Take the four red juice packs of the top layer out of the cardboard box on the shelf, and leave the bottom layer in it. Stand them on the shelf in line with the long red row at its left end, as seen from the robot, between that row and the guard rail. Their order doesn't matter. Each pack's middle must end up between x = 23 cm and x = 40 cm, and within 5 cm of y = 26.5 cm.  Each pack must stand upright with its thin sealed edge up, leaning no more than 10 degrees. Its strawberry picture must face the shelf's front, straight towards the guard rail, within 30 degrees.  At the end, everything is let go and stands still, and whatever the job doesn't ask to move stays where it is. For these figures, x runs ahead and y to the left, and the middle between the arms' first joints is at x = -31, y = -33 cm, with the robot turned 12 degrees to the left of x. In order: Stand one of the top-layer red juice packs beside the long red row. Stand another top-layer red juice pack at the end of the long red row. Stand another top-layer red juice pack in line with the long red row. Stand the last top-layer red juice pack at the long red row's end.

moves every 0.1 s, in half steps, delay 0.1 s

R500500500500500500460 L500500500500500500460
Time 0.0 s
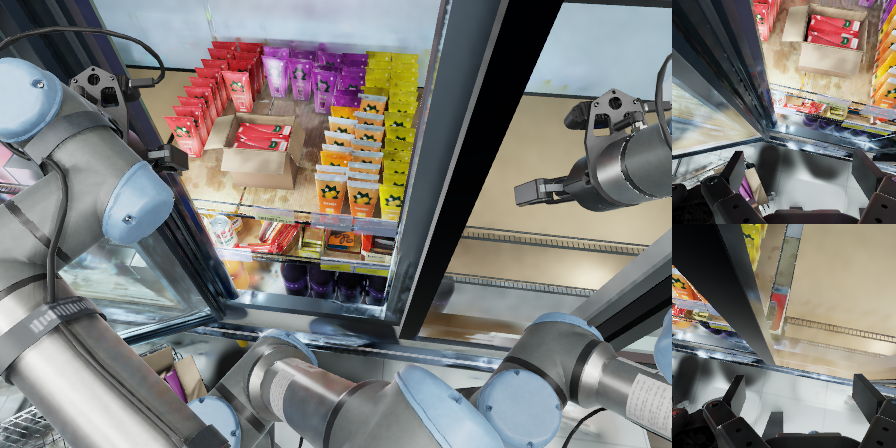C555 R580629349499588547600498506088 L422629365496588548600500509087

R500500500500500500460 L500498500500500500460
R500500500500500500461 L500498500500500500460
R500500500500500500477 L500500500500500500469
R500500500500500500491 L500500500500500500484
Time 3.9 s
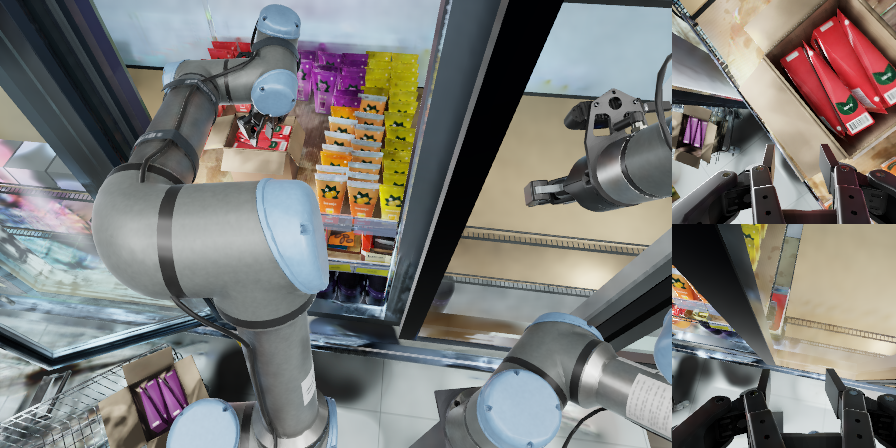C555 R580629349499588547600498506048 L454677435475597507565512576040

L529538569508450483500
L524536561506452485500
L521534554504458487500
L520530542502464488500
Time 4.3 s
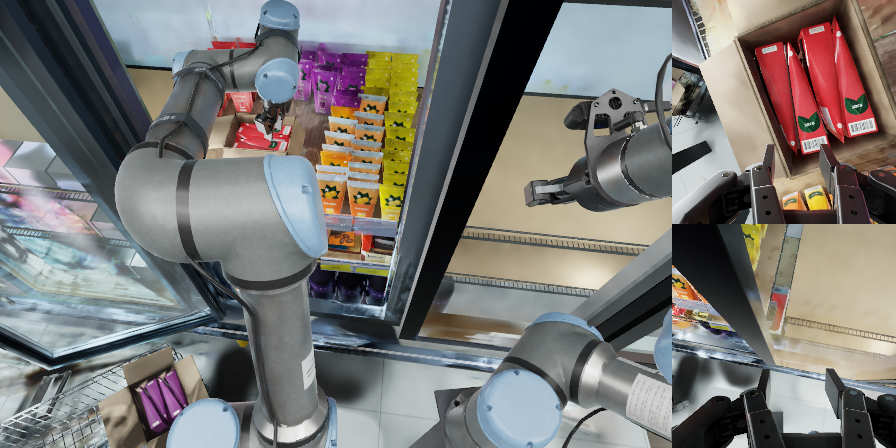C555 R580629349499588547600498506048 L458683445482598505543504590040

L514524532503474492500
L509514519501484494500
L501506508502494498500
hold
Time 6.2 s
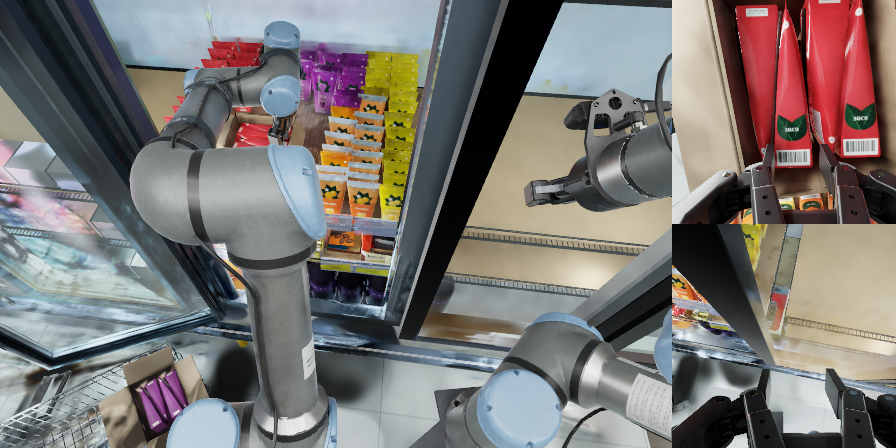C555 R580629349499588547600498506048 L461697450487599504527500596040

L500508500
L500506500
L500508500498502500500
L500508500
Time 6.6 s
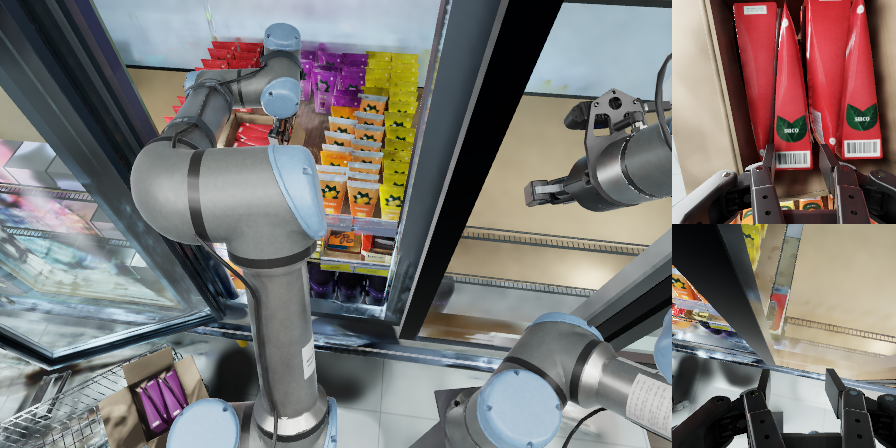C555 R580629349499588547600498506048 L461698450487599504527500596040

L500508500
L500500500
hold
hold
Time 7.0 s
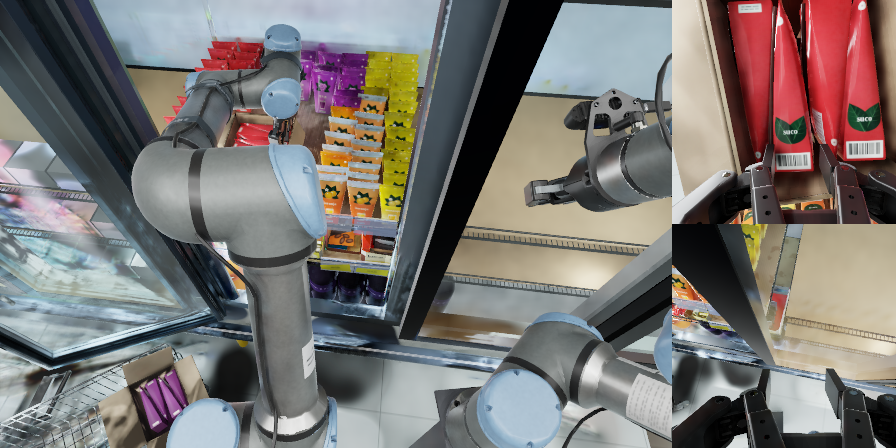C555 R580629349499588547600498506048 L461699450487599503527501596040

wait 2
L500502500
L500504500
L500506500
L500508500
L500508498
L498510498
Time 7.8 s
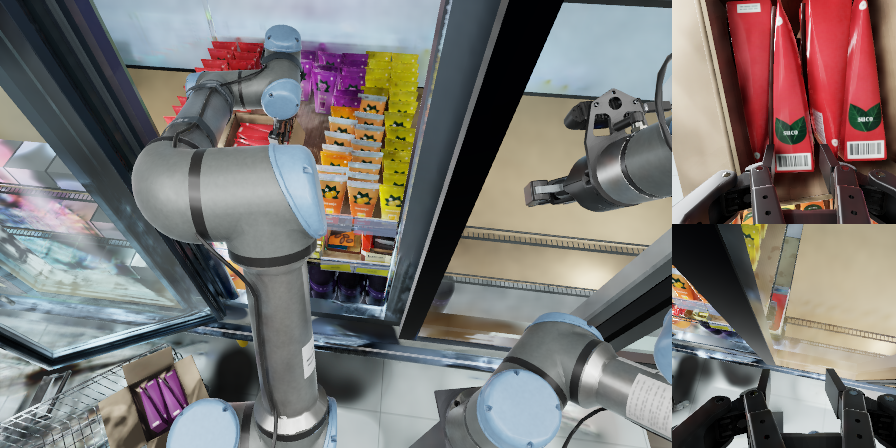C555 R580629349499588547600498506048 L461699450486599503527501596040

L498510498
L498508500
L498510500
L498510498
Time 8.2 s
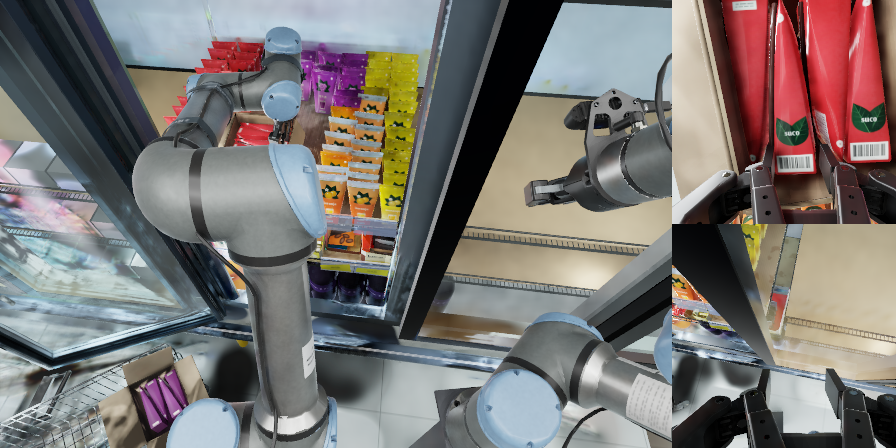C555 R580629349499588547600498506048 L461700450486599503528501596040

L498510498
L498508498
L498508500
L498510500
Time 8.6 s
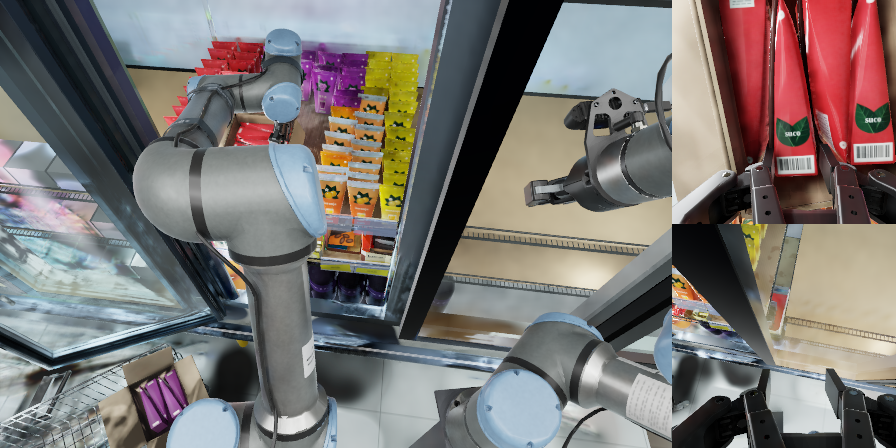C555 R580629349499588547600498506048 L461701450486599503528501596040

L498510498
L498508498
L498506498
L498504498
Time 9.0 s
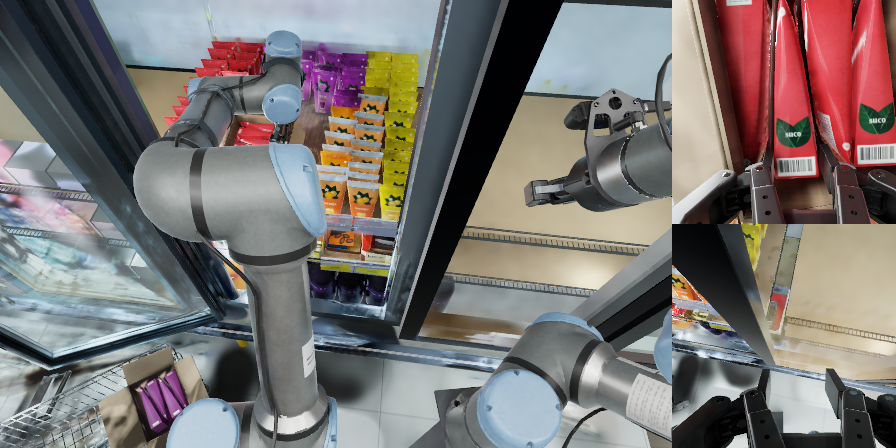C555 R580629349499588547600498506048 L461702450486599503528501596040

L498504498
L498504498
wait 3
L498500500502500500460
L498500500502500500460
L500500500500500500461
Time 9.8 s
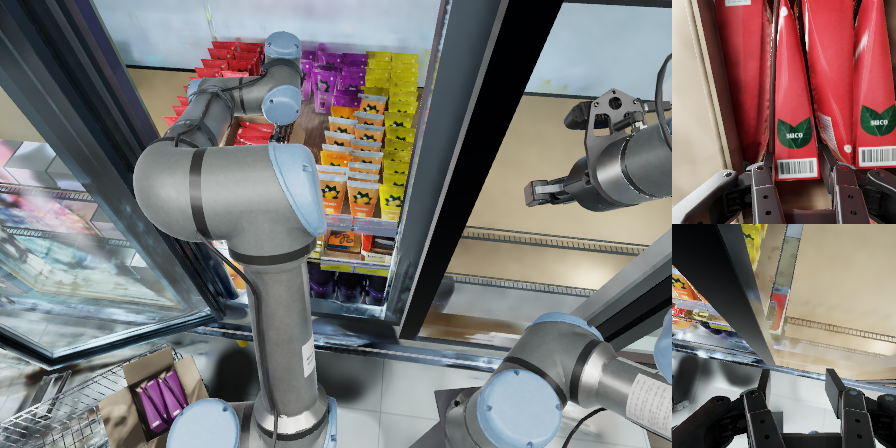C555 R580629349499588547600498506048 L460703450486599504528500596030

L502492498500500500470
L502492500500500500470
L502494498500500500470
L502480500
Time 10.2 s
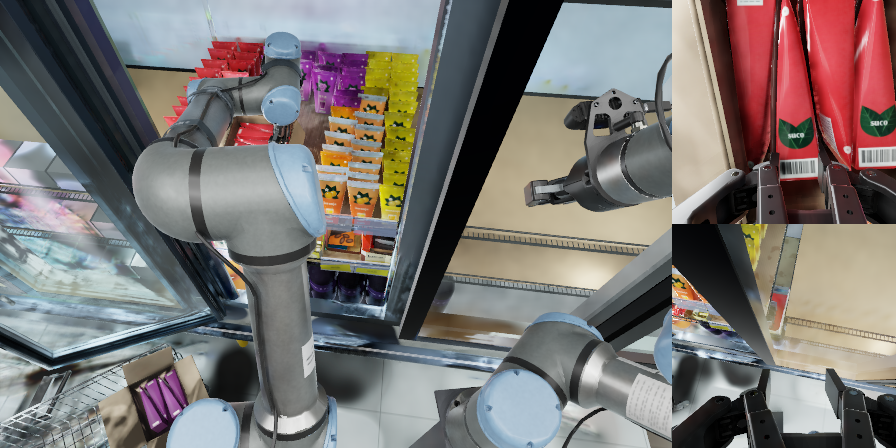C555 R580629349499588547600498506048 L460703449486599503528501596030

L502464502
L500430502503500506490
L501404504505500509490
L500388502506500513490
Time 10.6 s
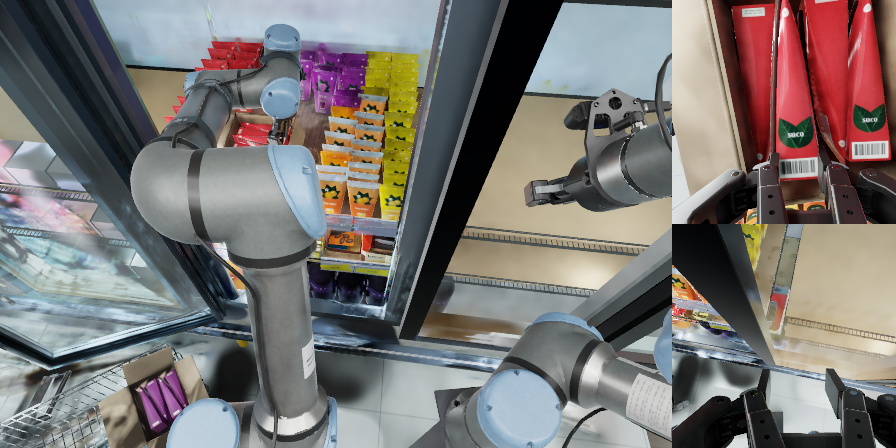C555 R580629349499588547600498506048 L460696449485599503528501596030

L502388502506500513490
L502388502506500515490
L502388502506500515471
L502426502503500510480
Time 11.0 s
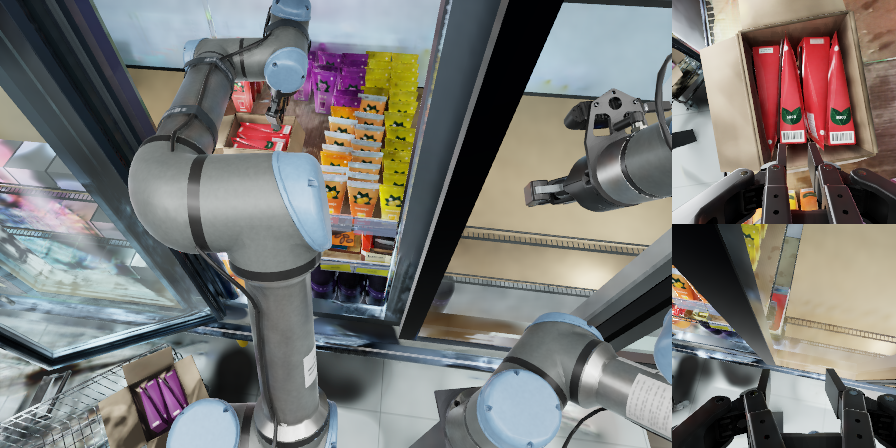C555 R580629349499588547600498506048 L460677450476597506527501596015

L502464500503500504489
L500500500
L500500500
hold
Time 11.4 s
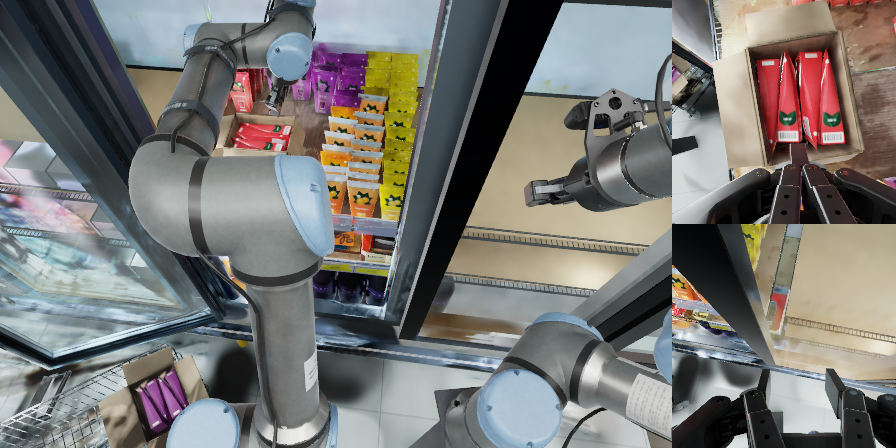C555 R580629349499588547600498506048 L460672450473596507527501596000

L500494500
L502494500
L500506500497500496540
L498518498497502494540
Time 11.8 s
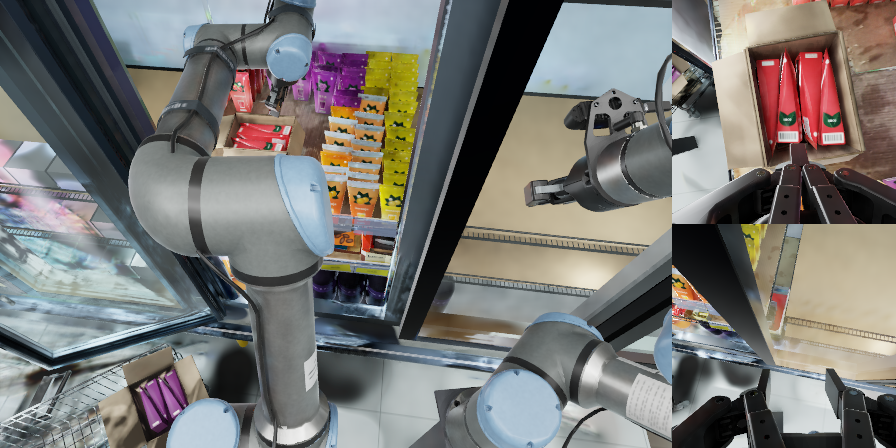C555 R580629349499588547600498506048 L460672449474596506527501596001

L494526501497502492540
L494530499499502494527
L496524501499500494516
L496526499499500494500
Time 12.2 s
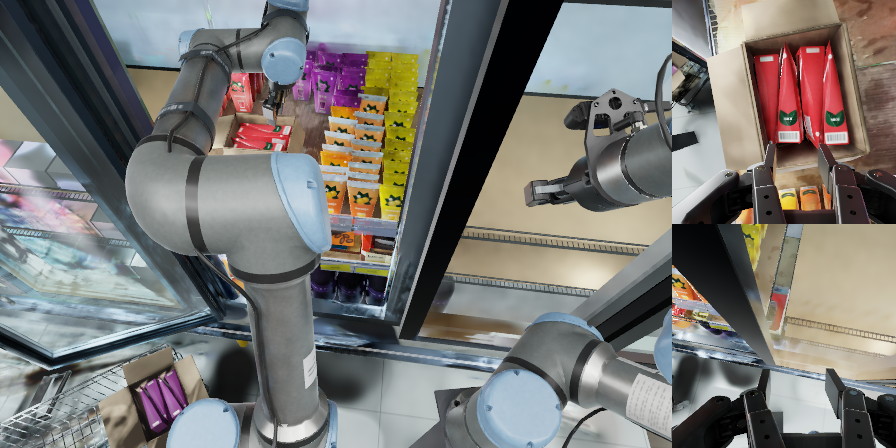C555 R580629349499588547600498506048 L459676449478597505528501596040

L496518501
L496520501497502496500
L498516500497502496500
L498518500
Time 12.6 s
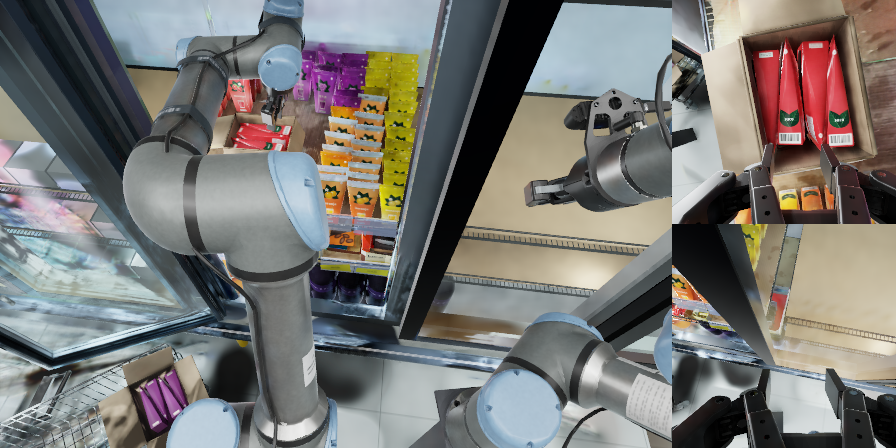C555 R580629349499588547600498506048 L458679449480598505529501596041

L498516500499500496500
L498516500
L498516500499500496500
L498514500
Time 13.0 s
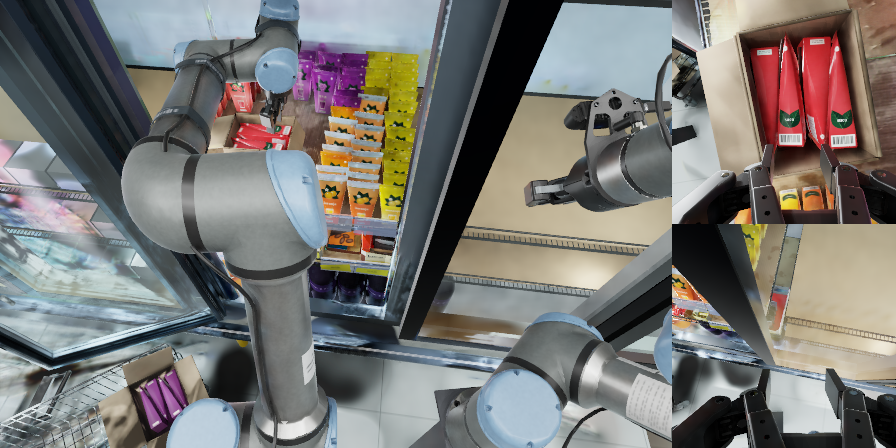C555 R580629349499588547600498506048 L458681449482598505529501596041

L498512500499500496500
L500512500
L500512500
L500510500498500498500
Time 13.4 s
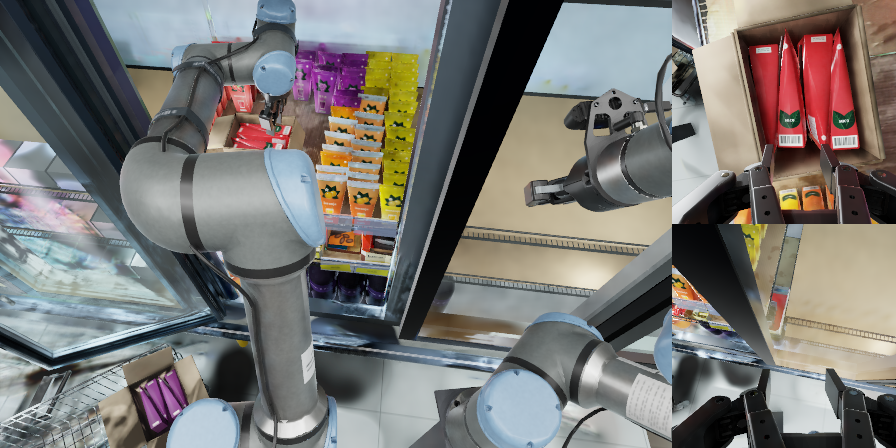C555 R580629349499588547600498506048 L458683449484599505529500596041

L498510500
L498510500
L498508500
L500510500500502498500
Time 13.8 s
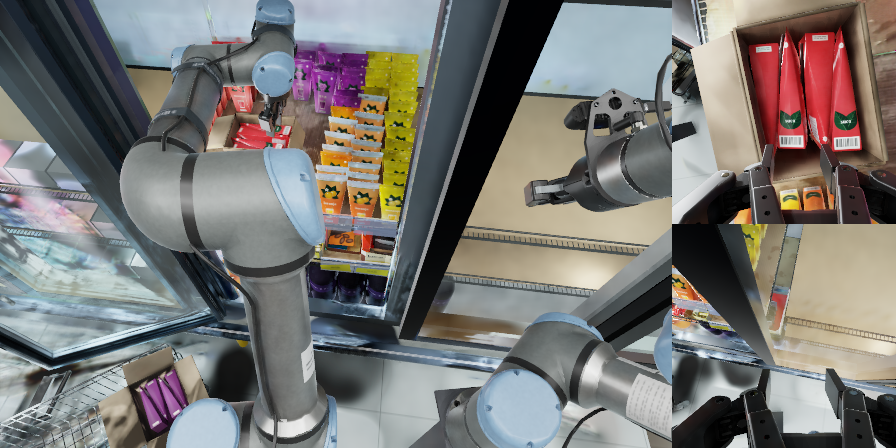C555 R580629349499588547600498506048 L457684449485599504529501596041

L500510500
L500508500
L500508500
L498508500500500498500
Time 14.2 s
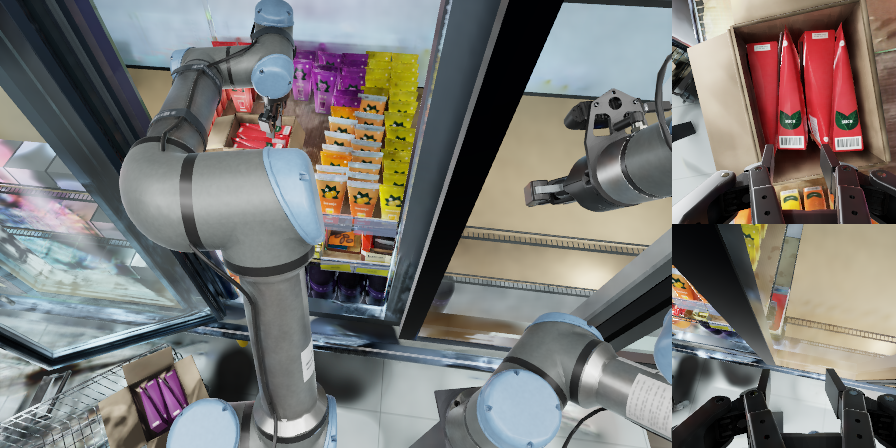C555 R580629349499588547600498506048 L457685449485599504530501595041

L498508500
L498508500
L500506500
L500504500
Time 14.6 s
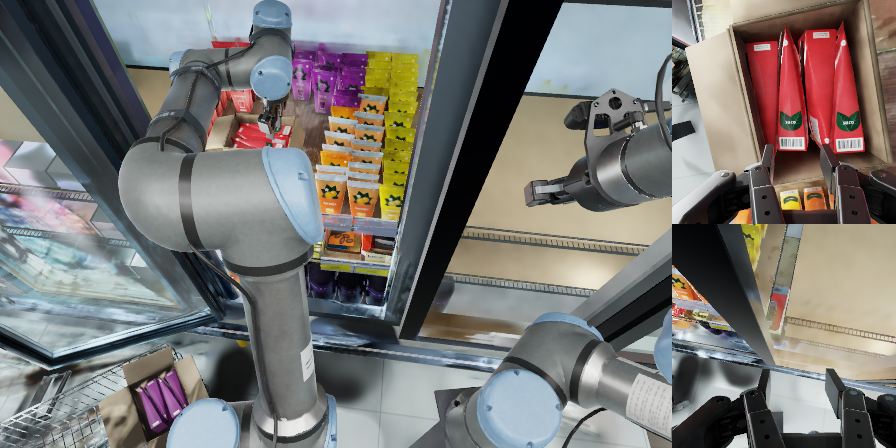C555 R580629349499588547600498506048 L457685449486599504530500595041

L500504500
hold
hold
hold
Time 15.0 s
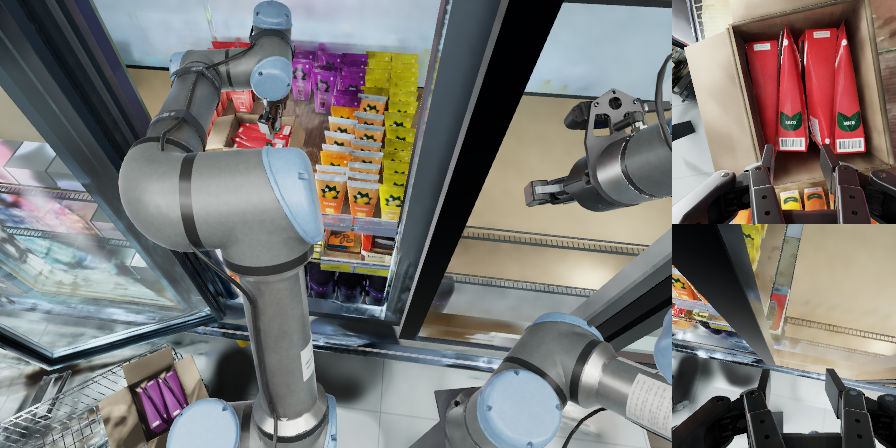C555 R580629349499588547600498506048 L457686449486599504530500595041

hold
L500524502494504501500
L503568504482510504500
L503584506479512507500
L504556503487508506500
L502516502
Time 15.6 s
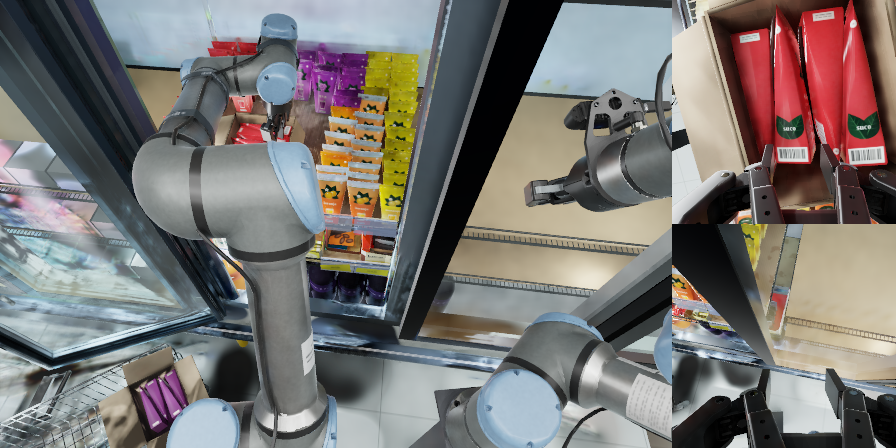C555 R580629349499588547600498506048 L457696450484599496535510593041

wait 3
L500500498
L500502498
L500504498
L500502500
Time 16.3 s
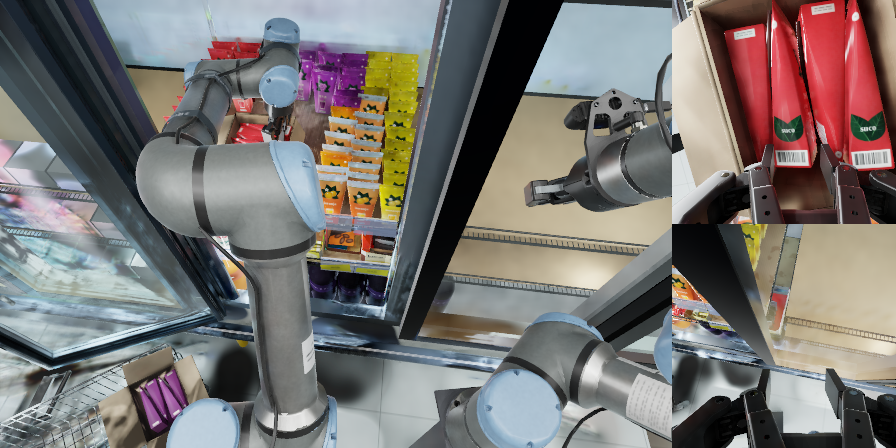C555 R580629349499588547600498506048 L457698450483598495535511593041

L500504498
hold
L500504498
L500504498
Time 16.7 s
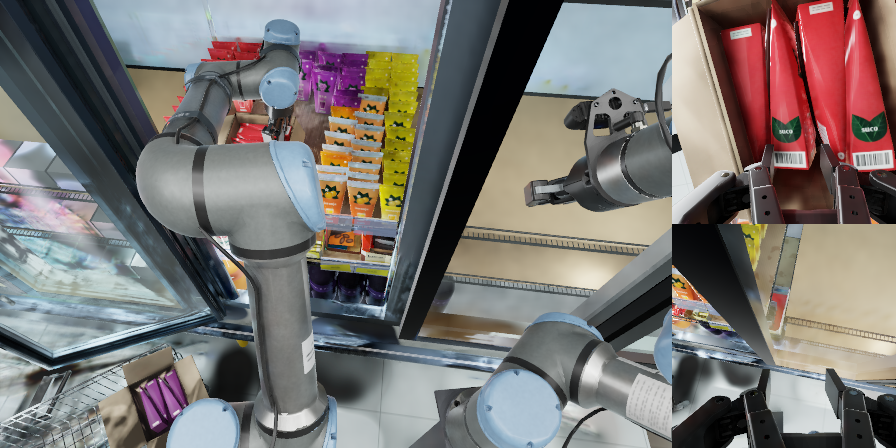C555 R580629349499588547600498506048 L457699450483598495535510593041

L499504496
L499506496
L500500500
L500500500
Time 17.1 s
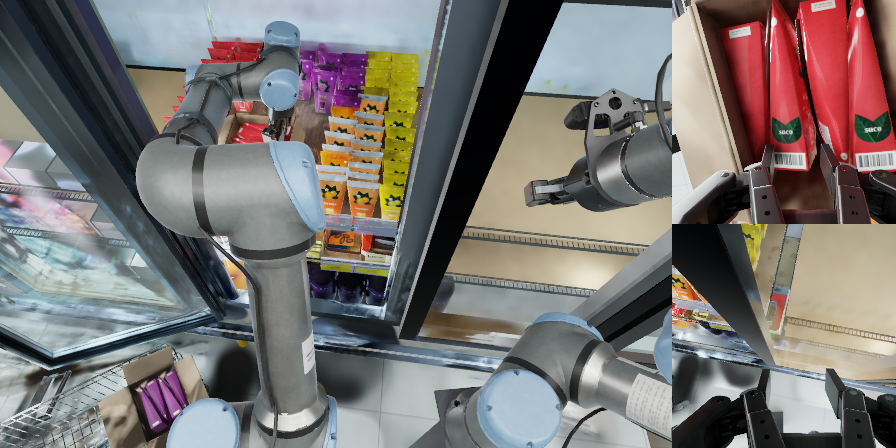C555 R580629349499588547600498506048 L457700449483598495535510593041

hold
hold
hold
L498494500510498497500
L496488501517498494500
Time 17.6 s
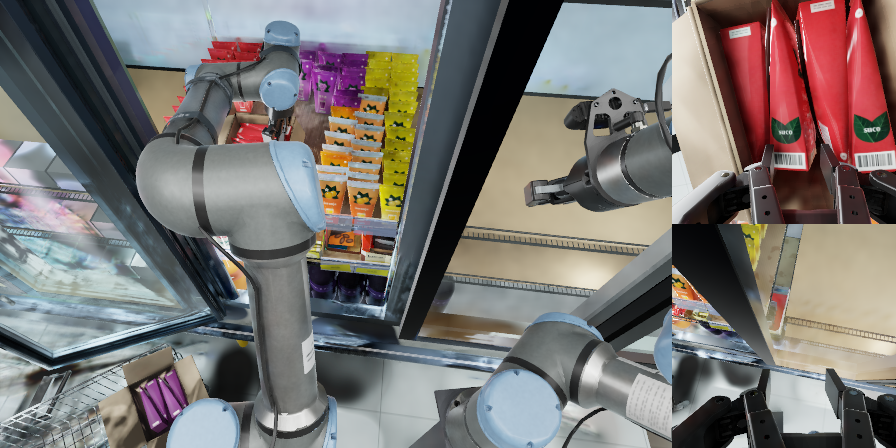C555 R580629349499588547600498506048 L457699450483599496535509593041

L496482499525498491500
L496482499525500491500
L496486497517500494481
L497490496508500497481
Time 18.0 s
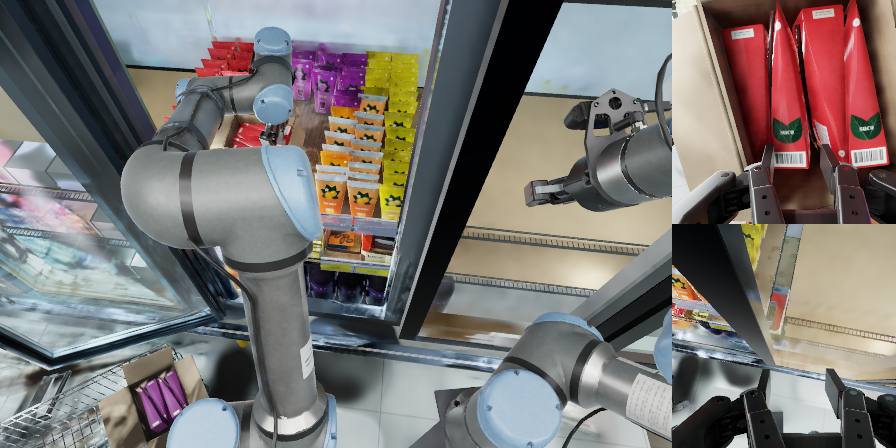C555 R580629349499588547600498506048 L457698449488599509535496594041

L497494496502498500481
L497494496
L497494496
L497494496
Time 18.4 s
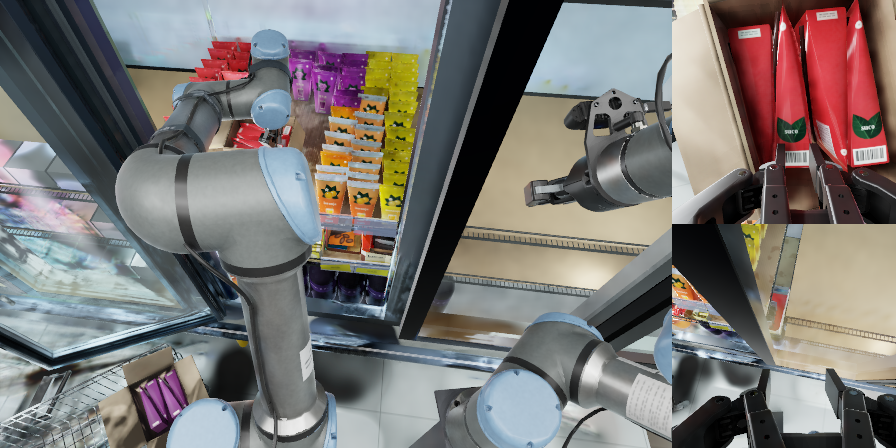C555 R580629349499588547600498506048 L456697448489599511534494594021

L497494494
L497494494
L496494497
L497494496
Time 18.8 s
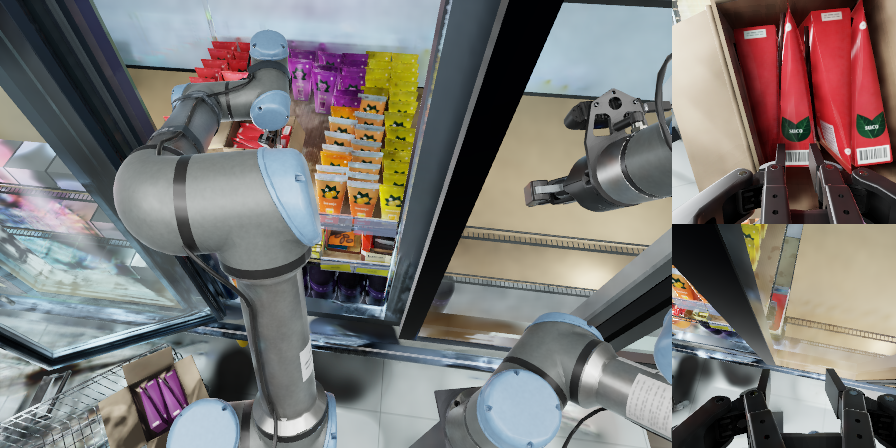C555 R580629349499588547600498506048 L456697447489599511534494594021

L498494498
L498494498
L498496502
L498496502
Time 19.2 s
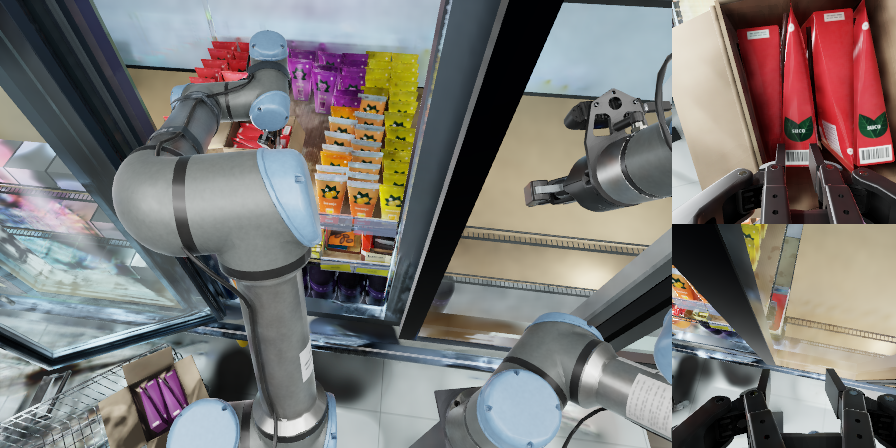C555 R580629349499588547600498506048 L456697447489599511534493594021

L500496502
L500496502
L500496502
L500496500
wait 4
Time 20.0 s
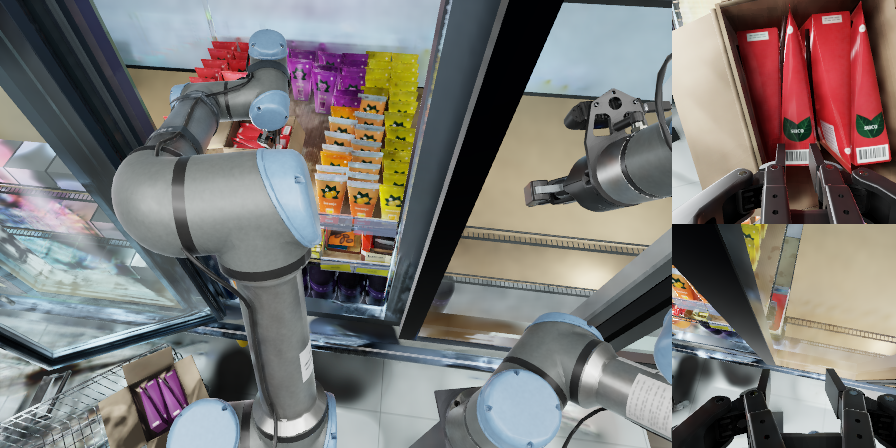C555 R580629349499588547600498506048 L456696447489599511534493594021

L500504500
L500504500
L500506500498502498500
L500508500
L500508500
L500508502
L500508502
L500510500
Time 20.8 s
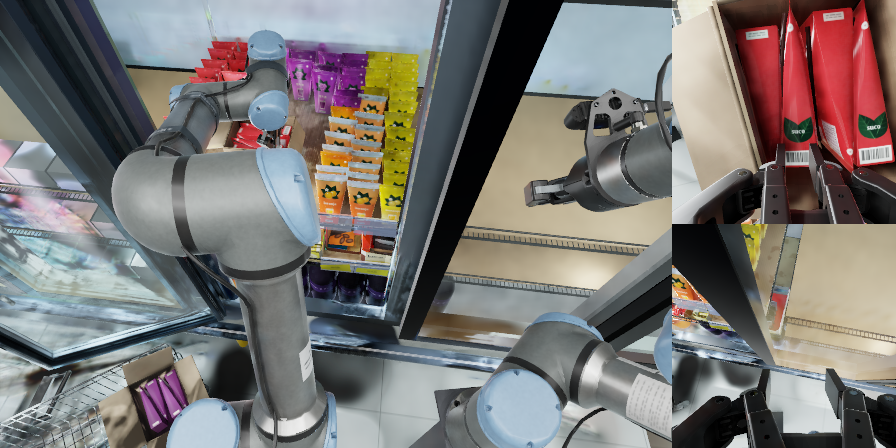C555 R580629349499588547600498506048 L456697447490599511534493594021

L500510500
L500508500
L500500500
L500500500
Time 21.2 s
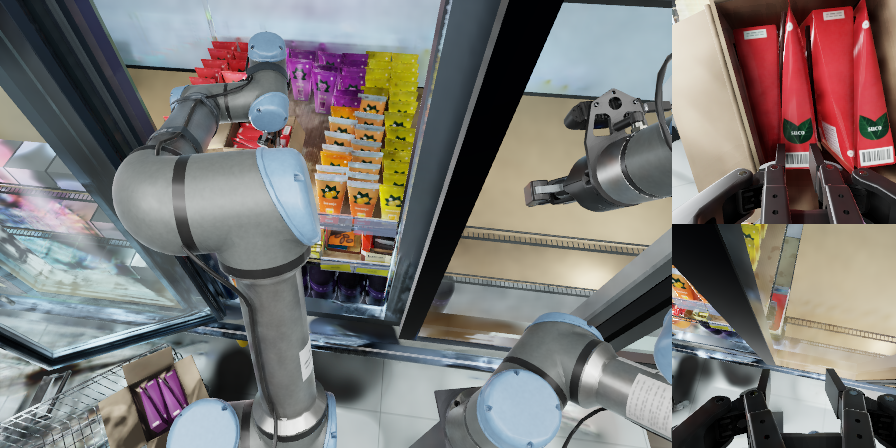C555 R580629349499588547600498506048 L456698447490599511534493594021

hold
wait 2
L501500504
L501502504502500502500
L503502506
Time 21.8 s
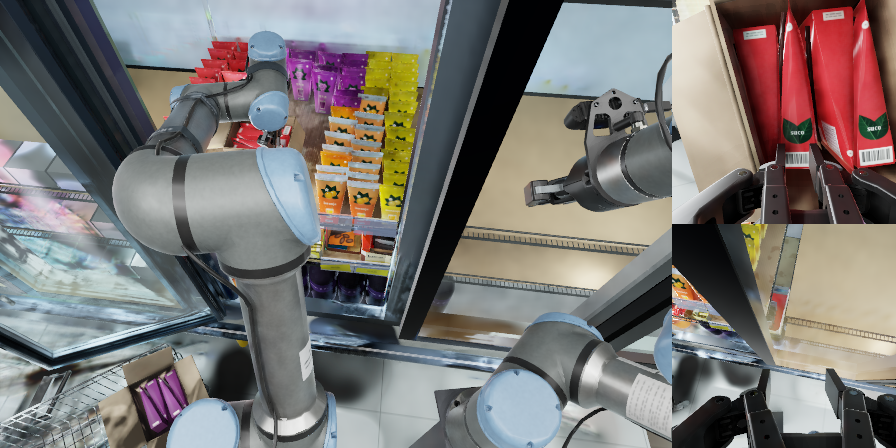C555 R580629349499588547600498506048 L456697448490599511534493594021

L503502504
L503500504
L501502504
L501504504
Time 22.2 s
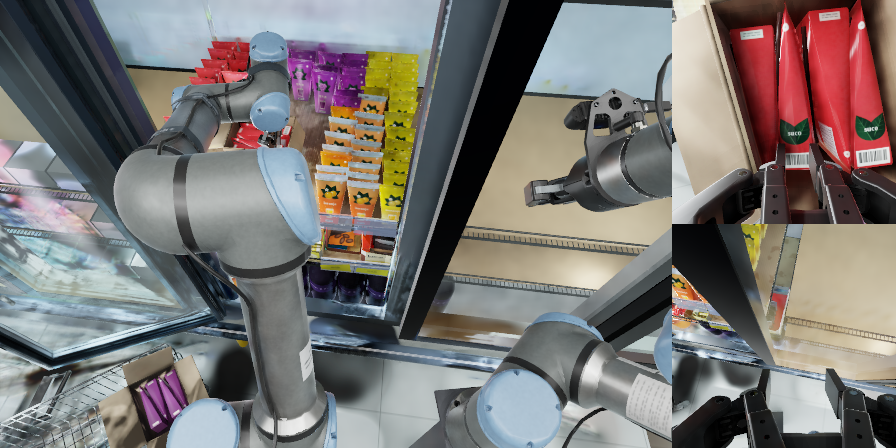C555 R580629349499588547600498506048 L456698448489599511534493594021

L501504504500500500505
L501504504500500500505
L503504504502500498507
L503504504504500497500
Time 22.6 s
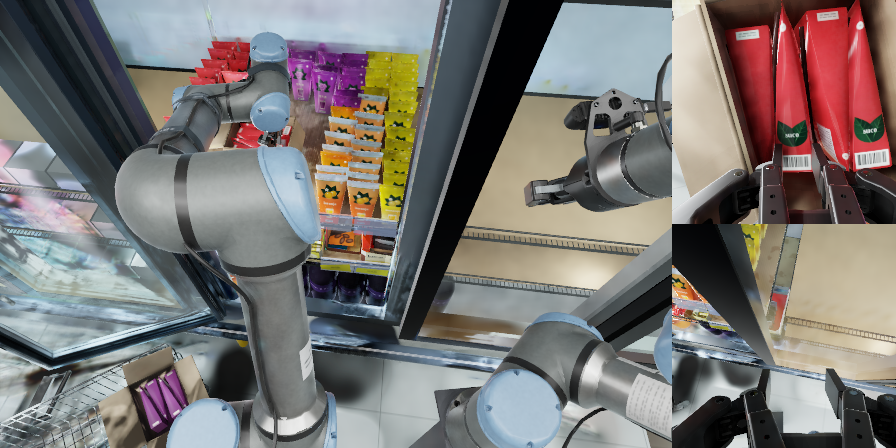C555 R580629349499588547600498506048 L456698449489599512534493594026

L502504502508500497500
L500502500512498496500
L500500498515498494500
L500502498515500494500
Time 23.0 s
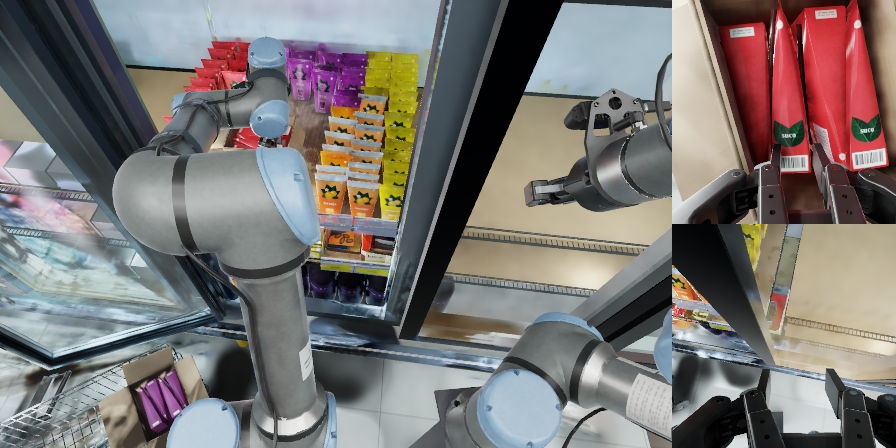C555 R580629349499588547600498506048 L456699449492598518534486593029

L500502498510500497500
hold
L500500498
hold
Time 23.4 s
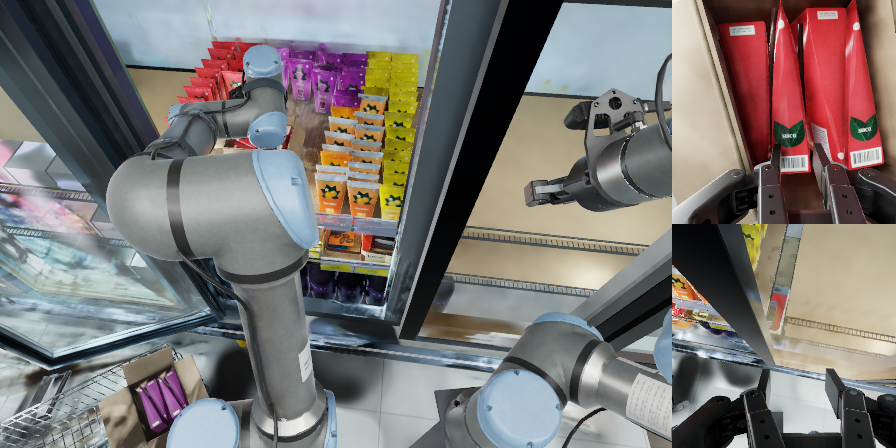C555 R580629349499588547600498506048 L456699449493597523533481592029

L500500500
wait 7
L500492500494500501500
L502484498488500504500
L501484496481500507491
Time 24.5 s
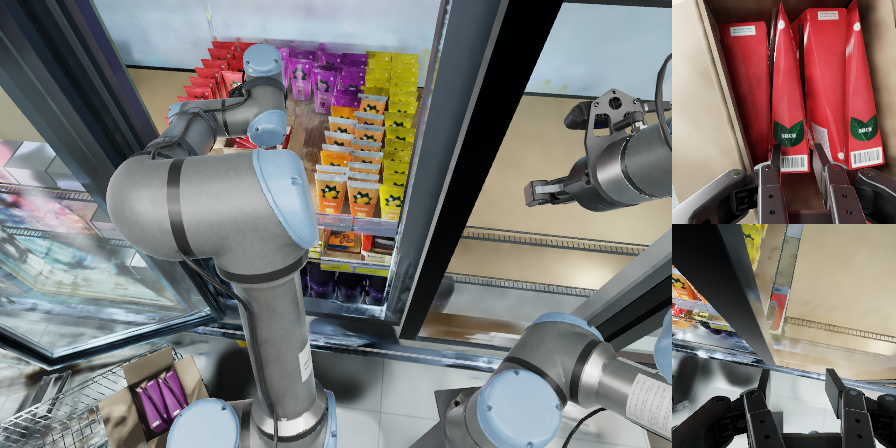C555 R580629349499588547600498506048 L456698449492598519533485593029

L501490494477502509491
L499496494475502509484
L499498494475500509493
L500500498485500506493
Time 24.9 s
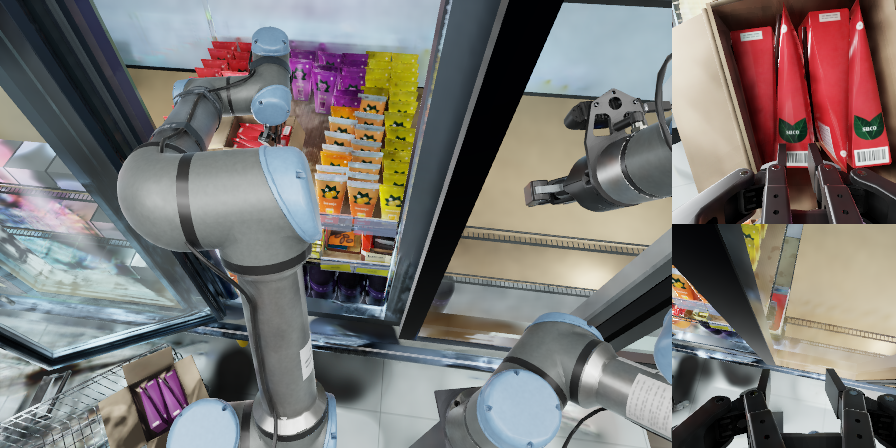C555 R580629349499588547600498506048 L456697448487599504534501594013

L500500500494500503500
hold
hold
L502496502
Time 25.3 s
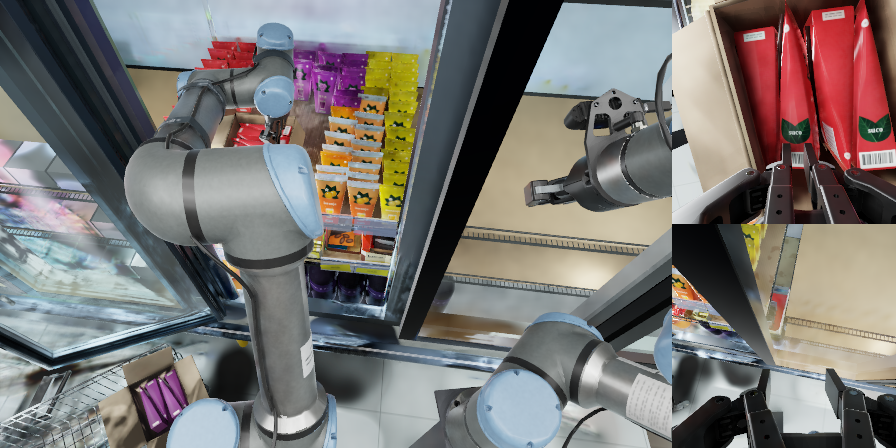C555 R580629349499588547600498506048 L456697448485599501534504594012

L502496500
hold
hold
hold
hold
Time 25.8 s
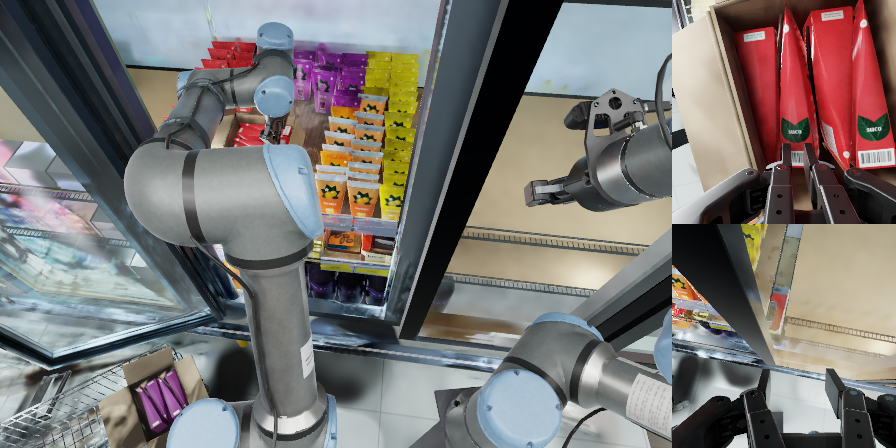C555 R580629349499588547600498506048 L456697448486599502534503594012

hold
L500504500
L500506500498500498500
L500510502
L500510502
L496512503
L499508504
L499508504
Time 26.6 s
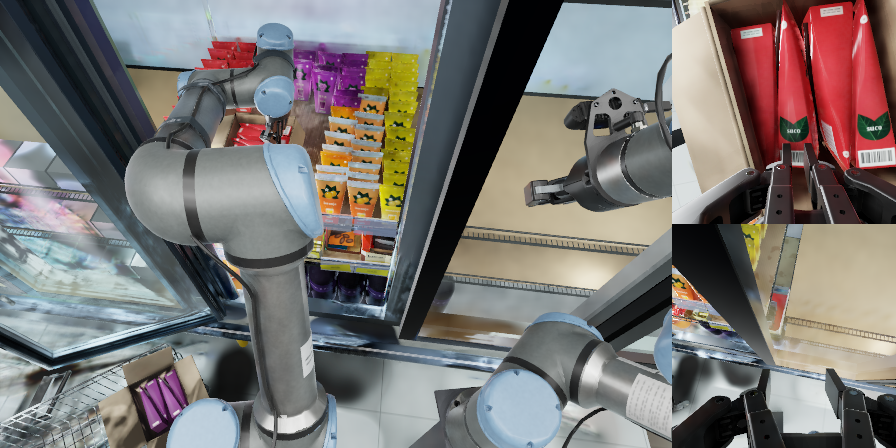C555 R580629349499588547600498506048 L457698448486599501535504594012

L499506504
L501504504
L501506506
L501506506
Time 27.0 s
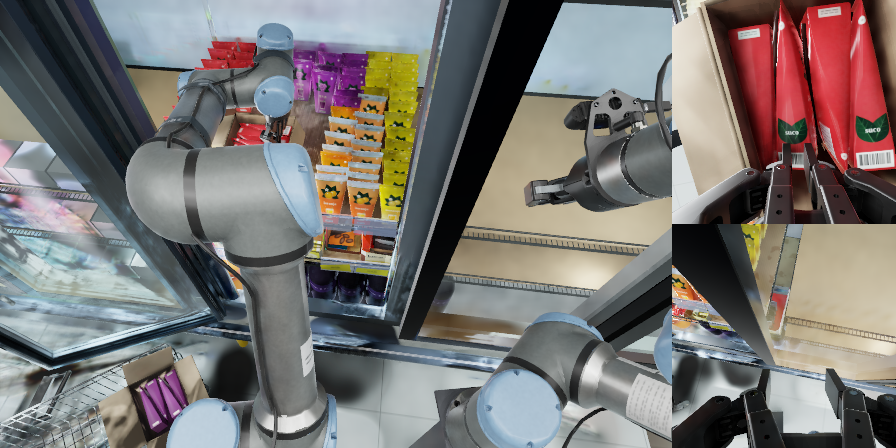C555 R580629349499588547600498506048 L457698449486599501534504594012

L501506504
L501504504
L501506504
L501506506
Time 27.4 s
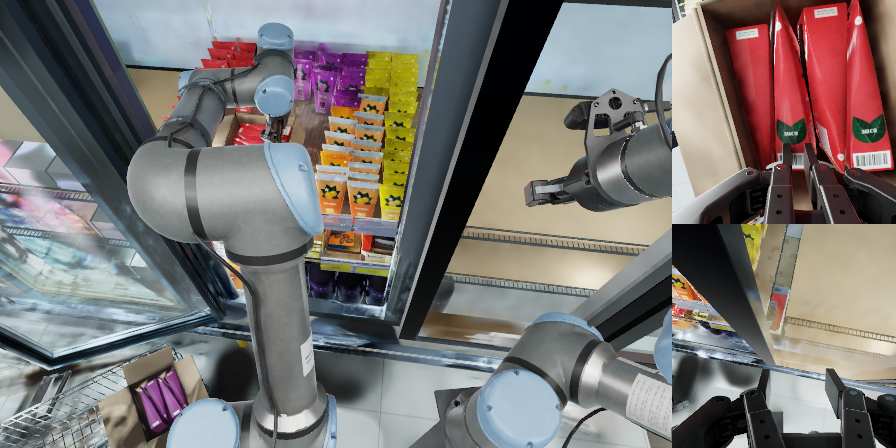C555 R580629349499588547600498506048 L457698450486599501534504594012

L501506506
L501506506
L503506504
L502506502
